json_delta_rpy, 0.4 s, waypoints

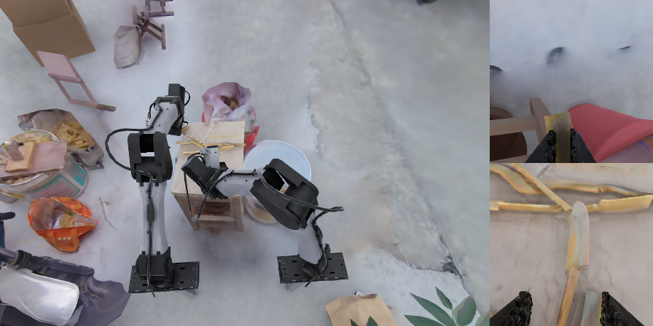R 358 76 46, 75 2 -66, 4 -100 1, 46. L 570 249 20, 34 31 -89, 94 -11 33, 11. Camera -126 -10 874, 51 -3 -86, -6 -100 0

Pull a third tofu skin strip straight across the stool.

{"right": {"position": {"x": 8.3, "y": 0.7, "z": -20.7}, "rotation": {"roll": -0.3, "pitch": 0.4, "yaw": 0.4}, "grip": 0.40}, "left": {"grip": 0.00}}
